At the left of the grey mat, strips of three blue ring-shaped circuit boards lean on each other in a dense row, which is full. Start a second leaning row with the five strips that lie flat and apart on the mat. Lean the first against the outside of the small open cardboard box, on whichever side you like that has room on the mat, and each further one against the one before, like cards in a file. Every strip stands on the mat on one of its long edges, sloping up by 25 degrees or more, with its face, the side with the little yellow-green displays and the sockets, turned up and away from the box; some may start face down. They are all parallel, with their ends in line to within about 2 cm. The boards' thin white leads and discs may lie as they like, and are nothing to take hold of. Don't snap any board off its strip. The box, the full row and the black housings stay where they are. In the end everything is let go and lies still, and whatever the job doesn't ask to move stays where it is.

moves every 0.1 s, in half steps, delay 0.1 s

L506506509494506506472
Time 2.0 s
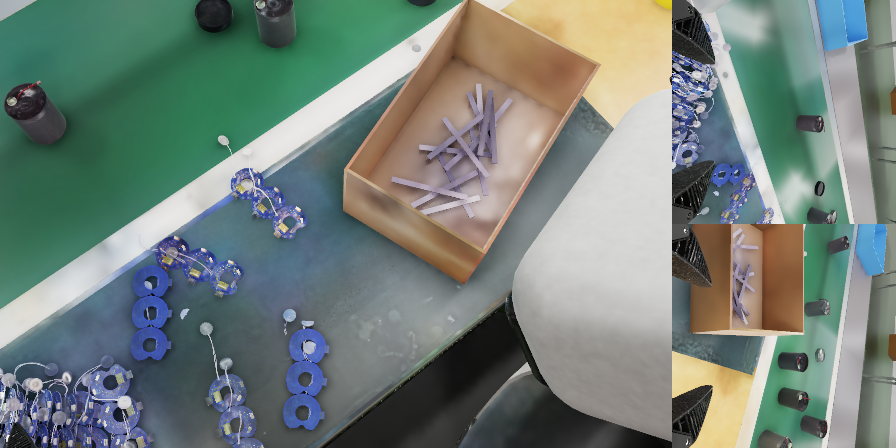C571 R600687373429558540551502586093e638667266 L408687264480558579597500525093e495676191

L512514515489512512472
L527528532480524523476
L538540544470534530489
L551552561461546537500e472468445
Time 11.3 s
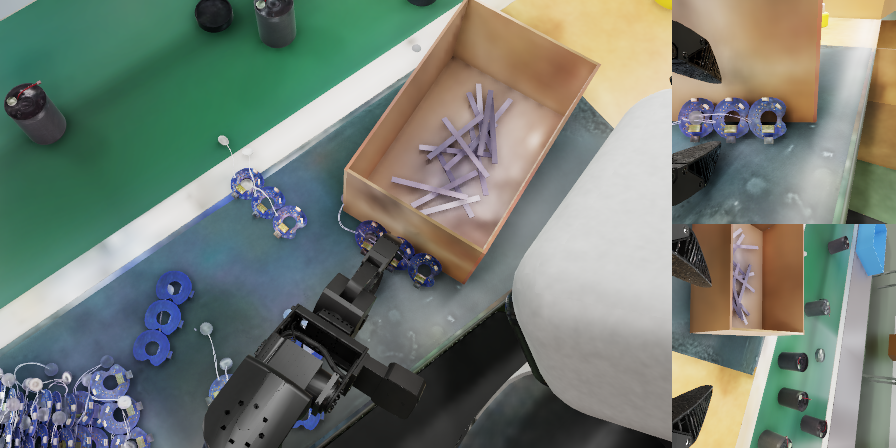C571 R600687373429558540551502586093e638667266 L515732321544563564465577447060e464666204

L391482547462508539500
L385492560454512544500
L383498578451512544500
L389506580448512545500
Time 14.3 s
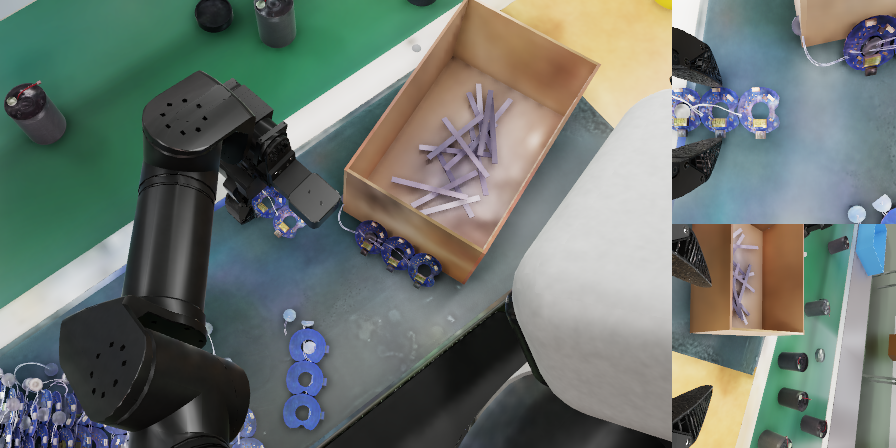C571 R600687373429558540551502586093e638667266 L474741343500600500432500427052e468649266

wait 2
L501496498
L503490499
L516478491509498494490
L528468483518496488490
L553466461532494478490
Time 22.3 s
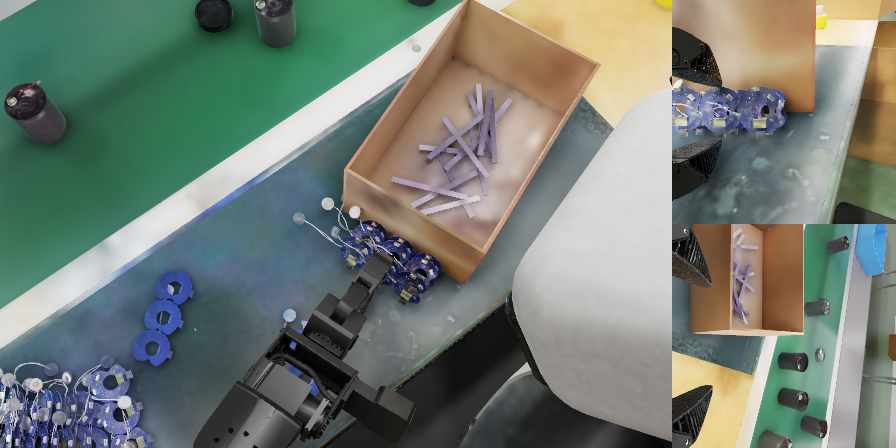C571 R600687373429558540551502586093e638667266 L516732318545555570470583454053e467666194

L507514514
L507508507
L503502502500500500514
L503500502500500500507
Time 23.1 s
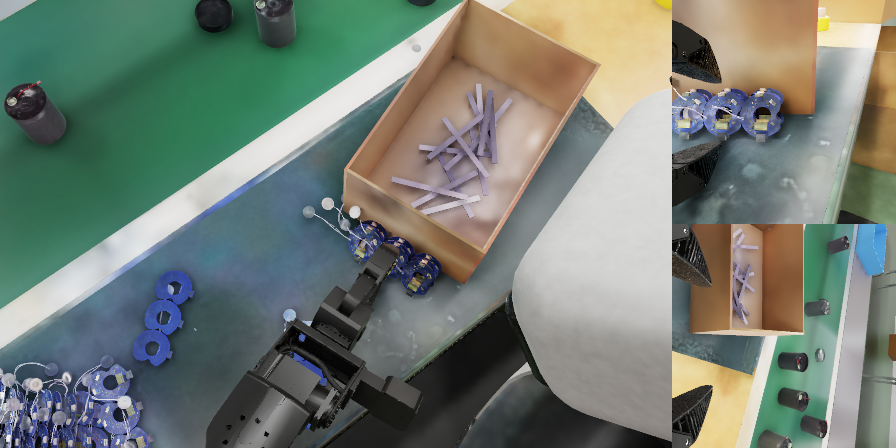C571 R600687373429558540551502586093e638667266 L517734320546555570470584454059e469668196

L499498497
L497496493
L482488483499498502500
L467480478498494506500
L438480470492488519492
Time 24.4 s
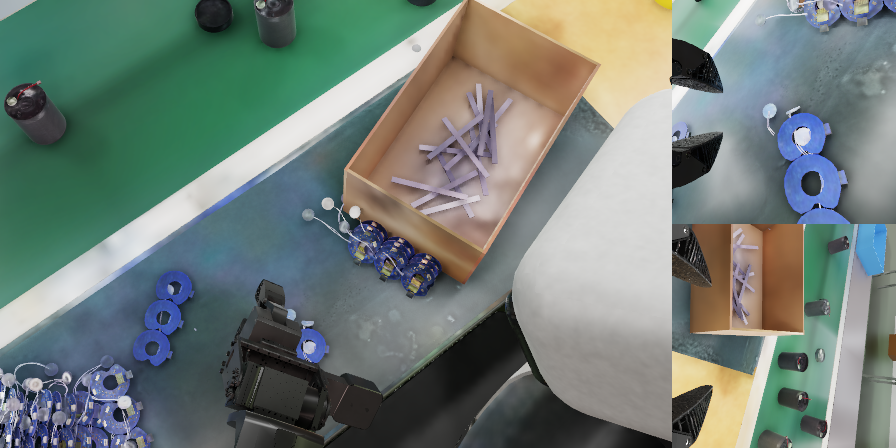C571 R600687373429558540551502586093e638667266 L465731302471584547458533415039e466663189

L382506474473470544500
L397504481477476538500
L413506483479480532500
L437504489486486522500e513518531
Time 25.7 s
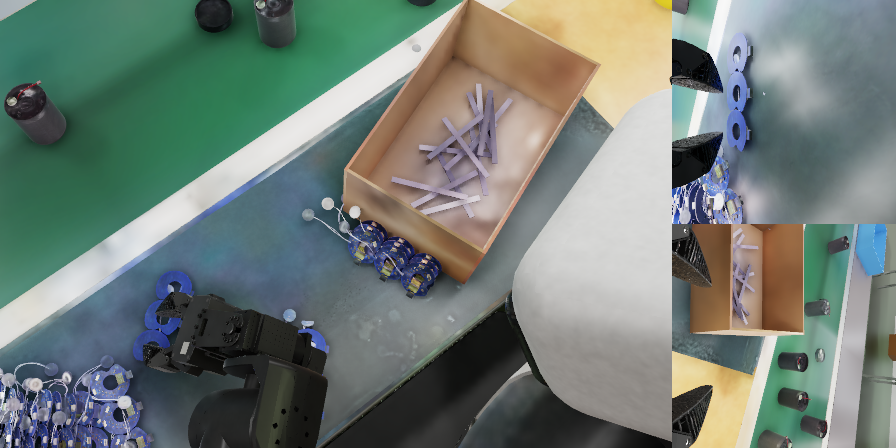C571 R600687373429558540551502586093e638667266 L438736296435574517474500403039e470670201

L500524500
L501516498
L503508499501502498493
L503504499501502498493
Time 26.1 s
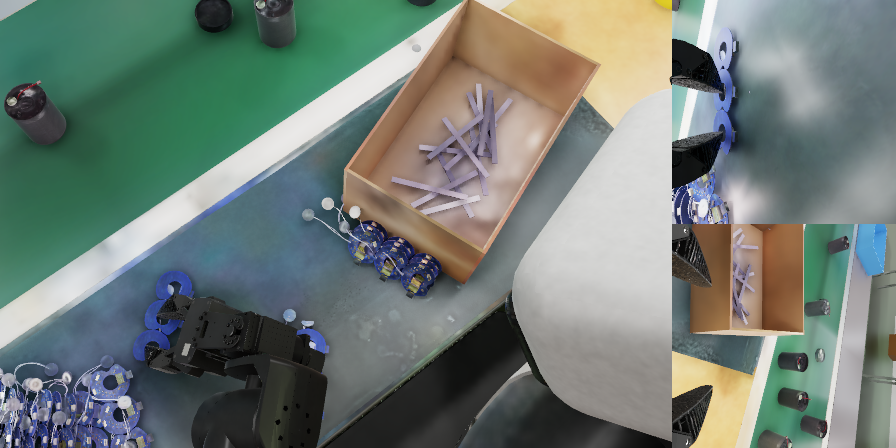C571 R600687373429558540551502586093e638667266 L438739296435574518473500404038e471671201

L499500497500500500486
L498500499500500500486
L500500500500500500486
L500500500500500500486
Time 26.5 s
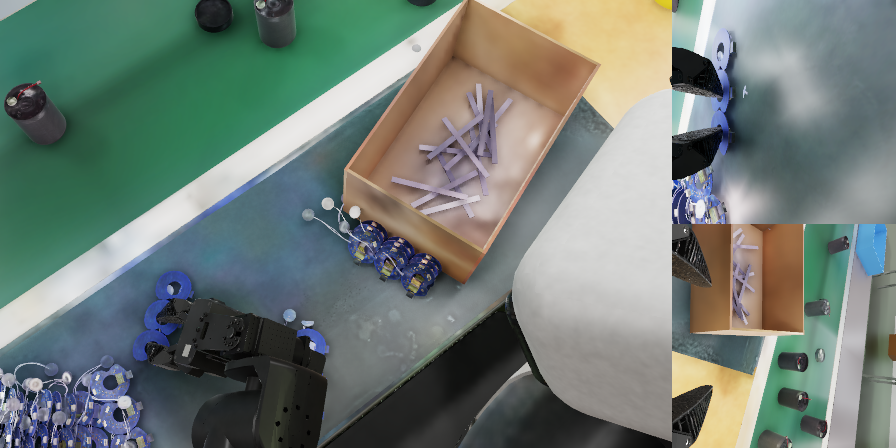C571 R600687373429558540551502586093e638667266 L438739296436574518473500404030e471671201

L500500500500500500493
L500494500500500500493
L500488500500500500493
L505478503511496495490
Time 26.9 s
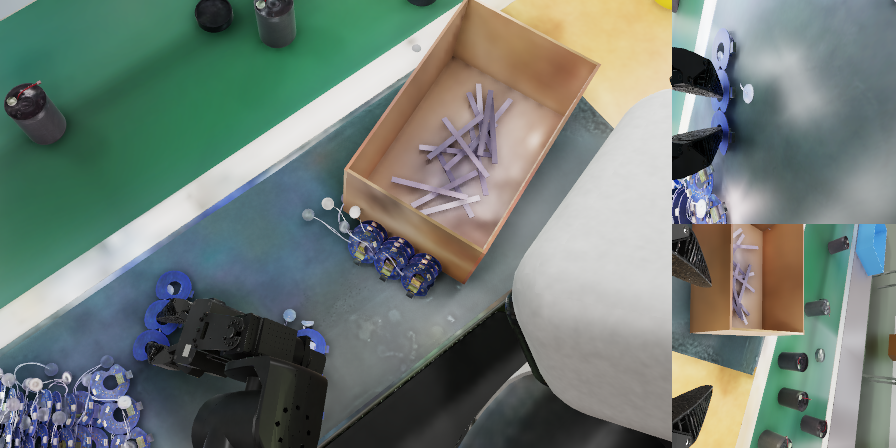C571 R600687373429558540551502586093e638667266 L438738296436574518473500404030e471670200

L508468506521492490490
L519460511535486480490
L526456515548480472490
L532460517559474462490
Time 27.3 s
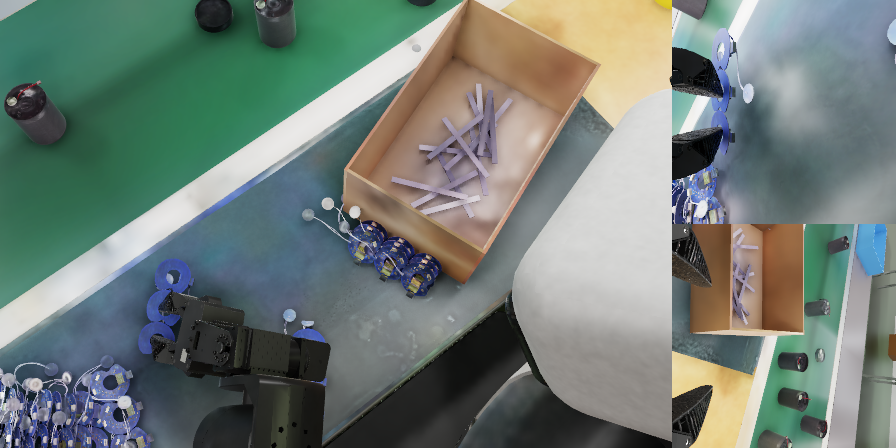C571 R600687373429558540551502586093e638667266 L442731299444577531485527405030e474669194

L538466516563472456490
L539472514559472451490
L538476516556472446490
L535480516552472441490
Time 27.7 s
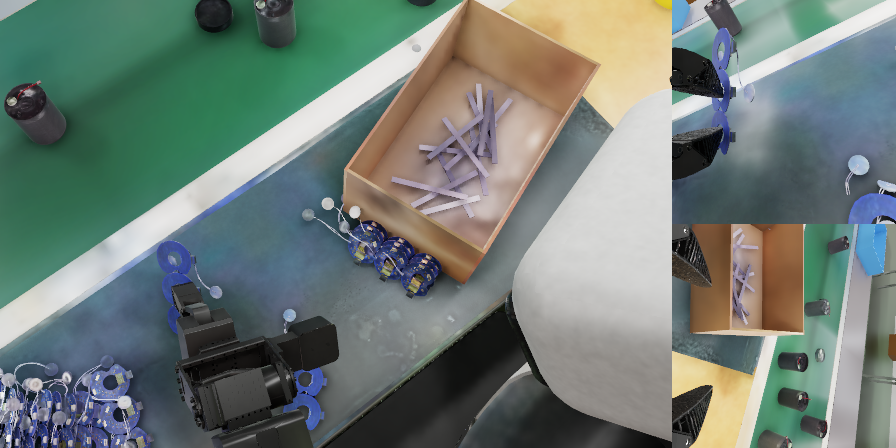C571 R600687373429558540551502586093e638667266 L451725304464574557520565427029e482669183

L533484515550472437490
L529490517545474434490
L529496517540478433490
L525504517535478430490
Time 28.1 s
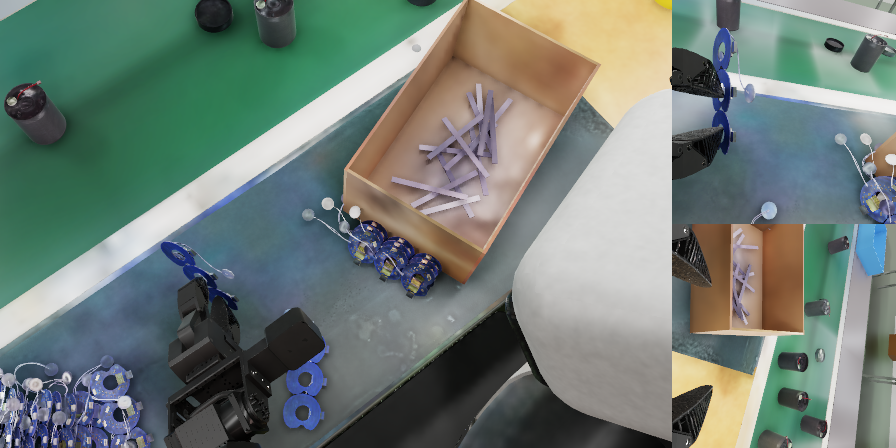C571 R600687373429558540551502586093e638667266 L460723309488564576564563457029e492669179

L526514515530480426490
L523524516526484426490
L525534517522488424490
L516538516516490436490
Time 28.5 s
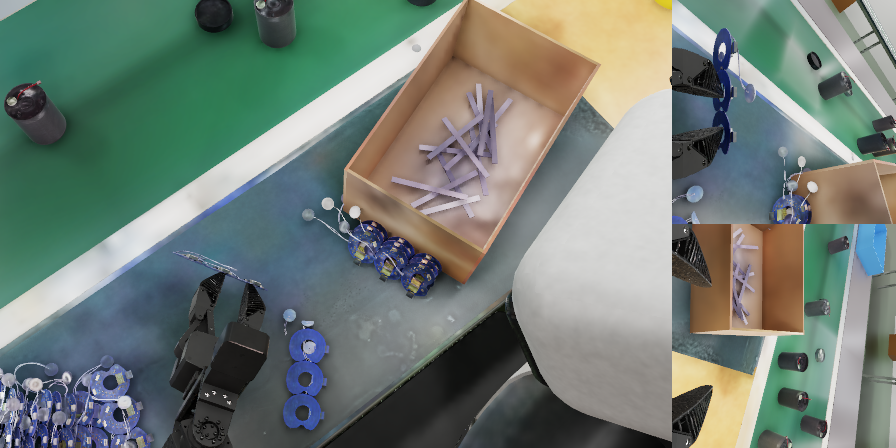C571 R600687373429558540551502586093e638667266 L468727312512547587594523474029e500672182

L513540513512492450490
L508534510508496470490
L503528507504498483490e484506516
L499516504502500494490e481500504
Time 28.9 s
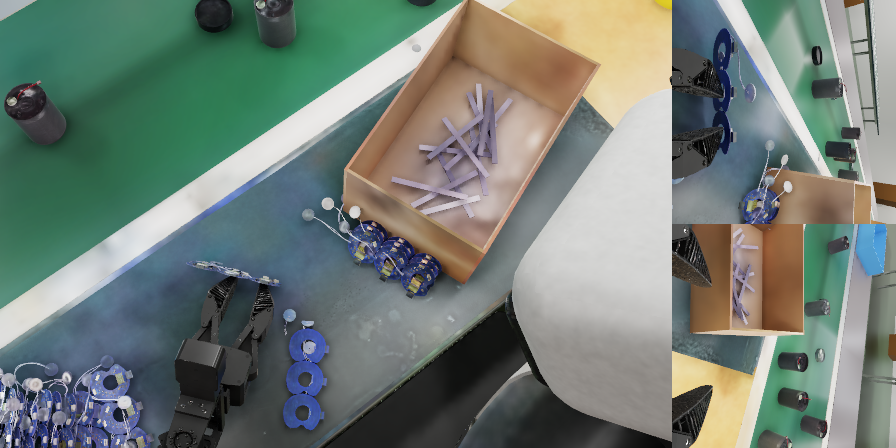C571 R600687373429558540551502586093e638667266 L470734314520537591598500479029e502676188

L502512501
L501504503500500500514
L501500503500500500508
L501498503502500501506
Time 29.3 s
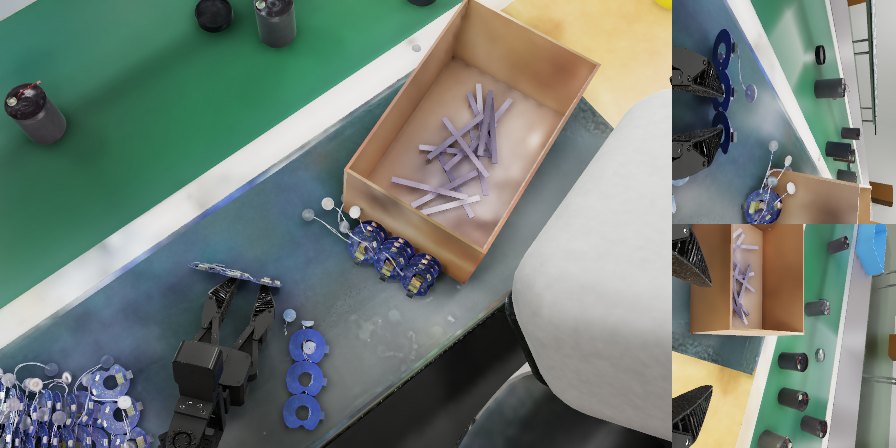C571 R600687373429558540551502586093e638667266 L471735314520538590598500478036e500676188

hold
hold
hold
L498502499
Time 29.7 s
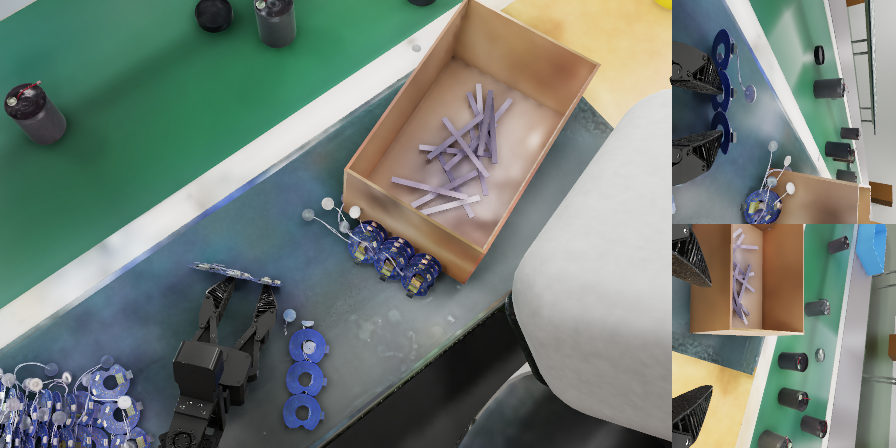C571 R600687373429558540551502586093e638667266 L471735314520537590598500478037e500676188

L497502493
L496506485
L494510477
L492514468e487490479
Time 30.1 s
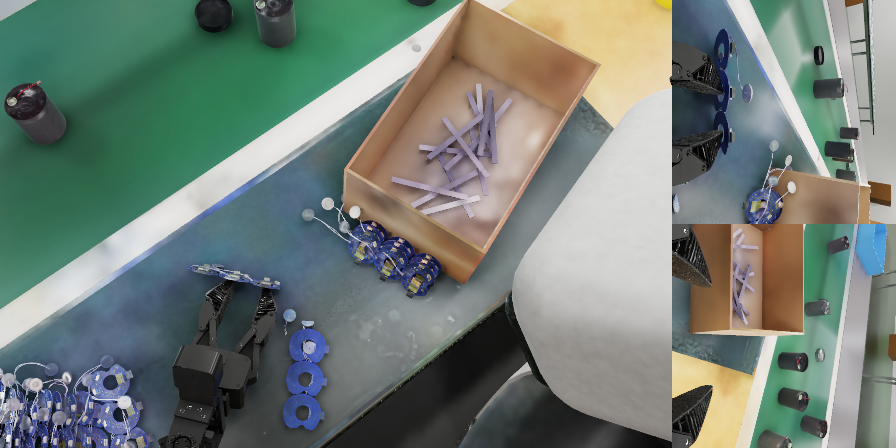C571 R600687373429558540551502586093e638667266 L470736312520537591598500478037e500675187

L491512463e488488478
L492512461
L492510461
L490506464
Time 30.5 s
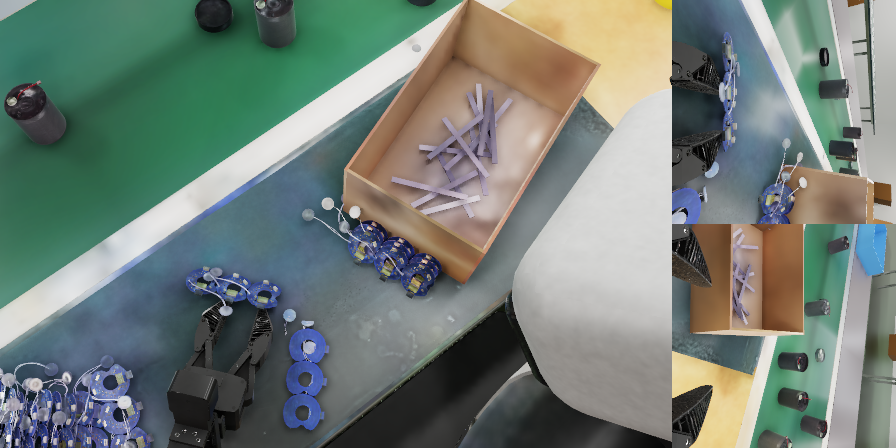C571 R600687373429558540551502586093e638667266 L469738305520537591598500478037e499673184

L491504467
L494500477
L495500482
L498500492
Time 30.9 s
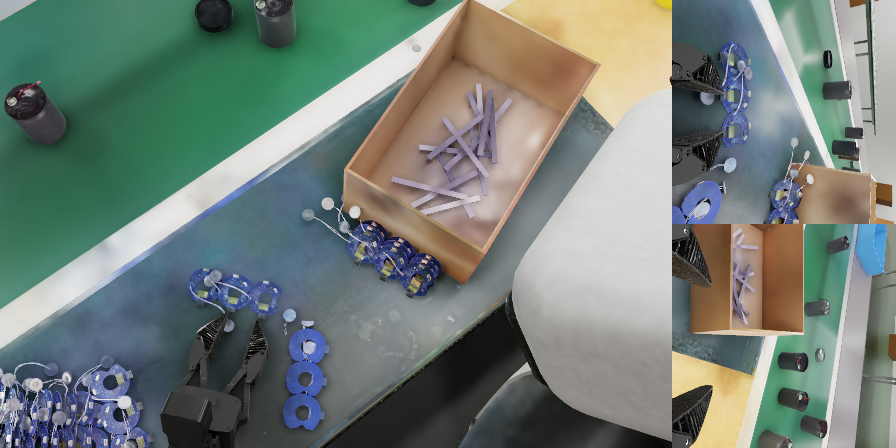C571 R600687373429558540551502586093e638667266 L468738301520537591598500478037e499672181

L498500496
hold
hold
L498492499498502503500
L497486501497502505500
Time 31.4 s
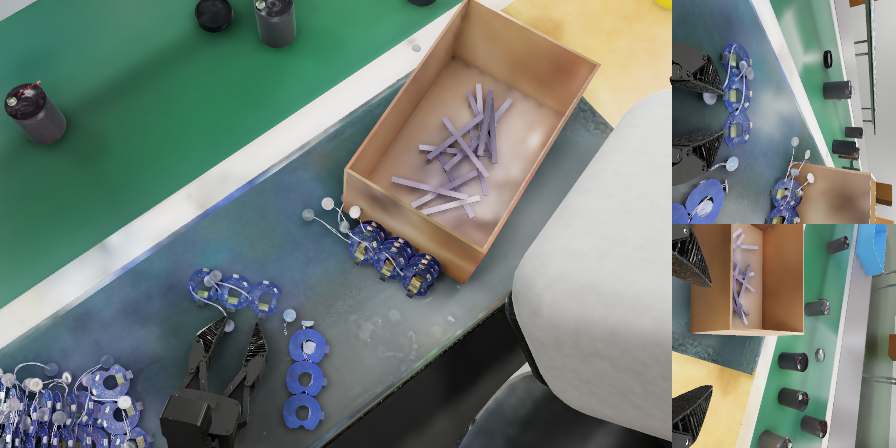C571 R600687373429558540551502586093e638667266 L468738300520538590597501478037e498671180

L497476505489508519528
L498474506483514532528
L498464513477526545521
L502470516472534553508
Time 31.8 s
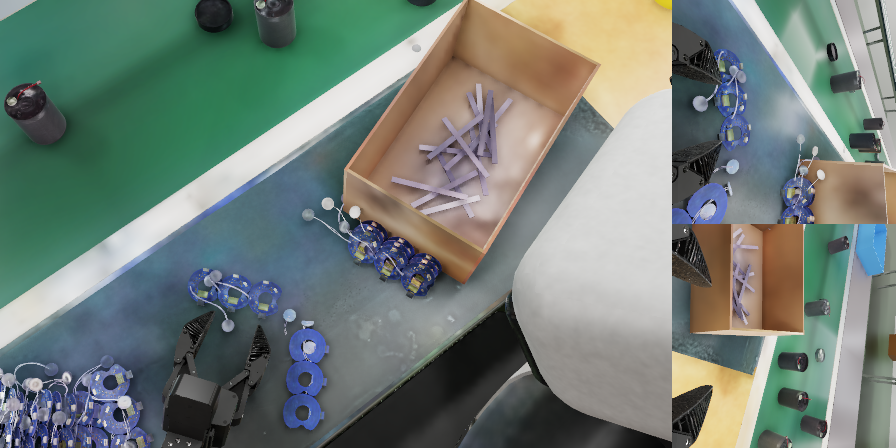C571 R600687373429558540551502586093e638667266 L466735300519554582593517467063e492668178

L499470523469542557500
L503480524468544555500
L501484527467550553500
L505492525464554546500
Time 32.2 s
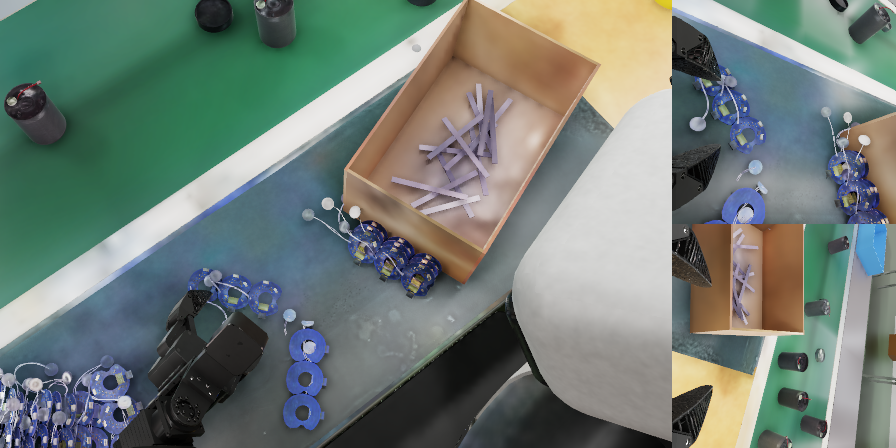C571 R600687373429558540551502586093e638667266 L465732303515579559565537434064e476665184

L498496525464556543500
L499502523462558539500
L496506524461560534500
L495508526461562529500
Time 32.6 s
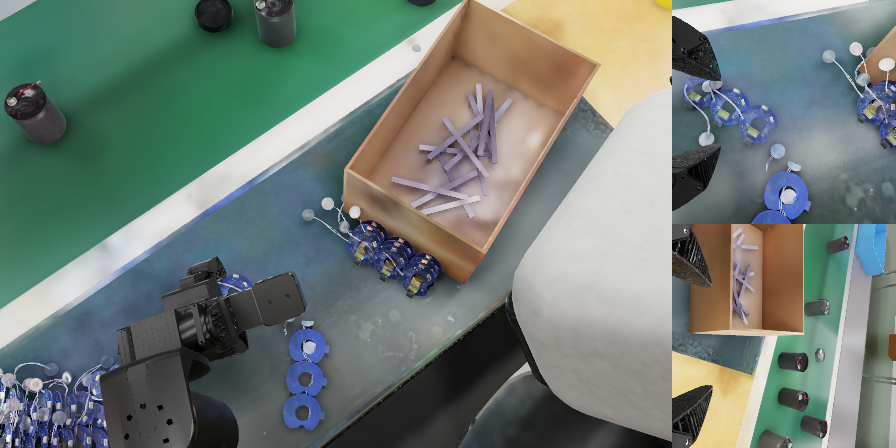C571 R600687373429558540551502586093e638667266 L465733306509596528521526406064e461663202

L493506524466556523500
L493506522467548517500
L493504517478534512500
L496502514486522507500
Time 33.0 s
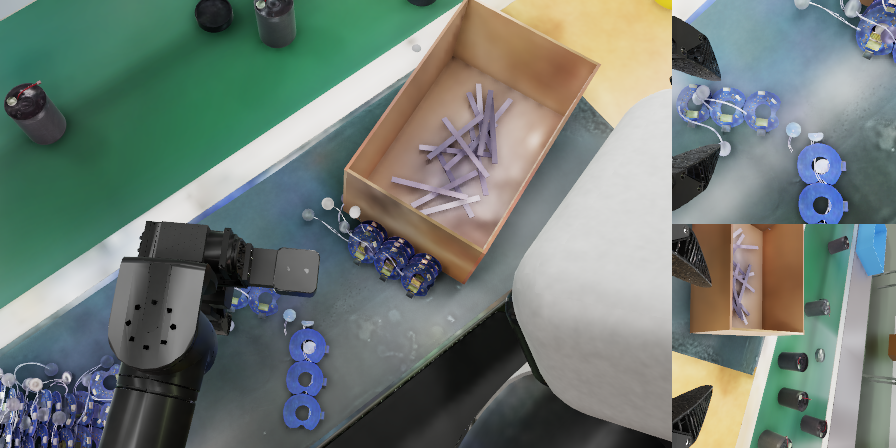C571 R600687373429558540551502586093e638667266 L464734310502600504484504401064e456661220

L499502504492510504500
L501500506
hold
hold
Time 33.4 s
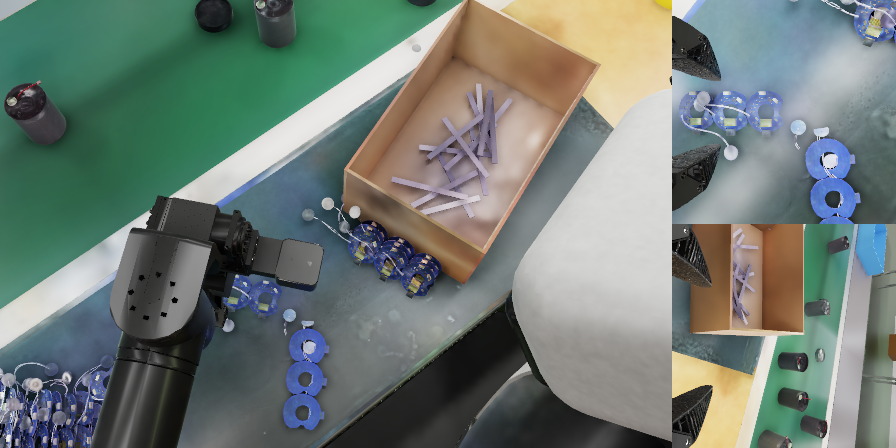C571 R600687373429558540551502586093e638667266 L464735310500600500480500402064e455661224

hold
L502508501
L502518501
L503528499
L504534498
L502526497
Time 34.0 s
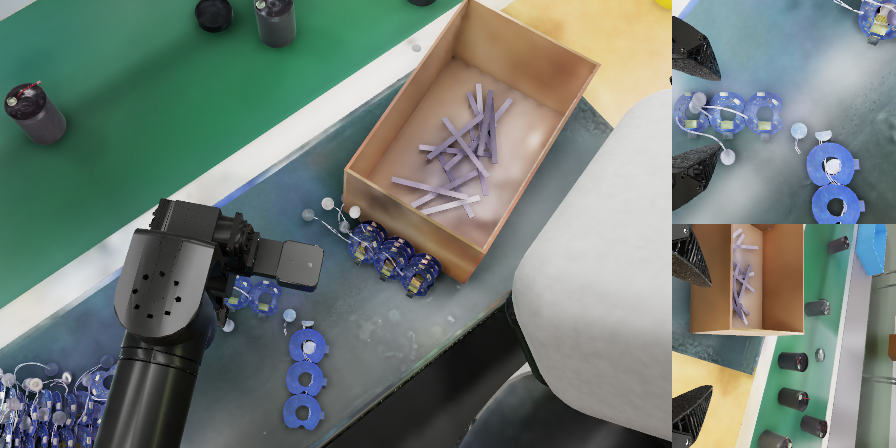C571 R600687373429558540551502586093e638667266 L463739311500600501480500402064e456661225

L502516497e493494503
L503506499500500500492e492492502
L497502498500500500492
L498500499500500500484
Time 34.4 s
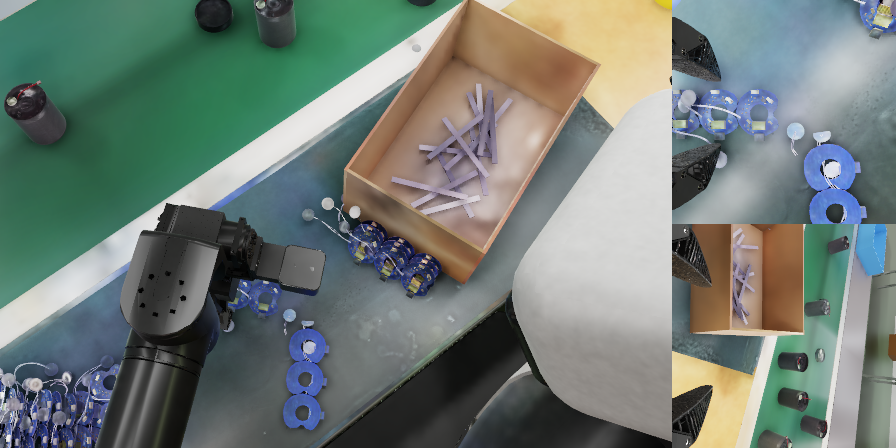C571 R600687373429558540551502586093e638667266 L464741310500600500480500402059e456661225

L498500499500500500484
L498500499500500500484
L498500499500500500484
L498500499500500500492
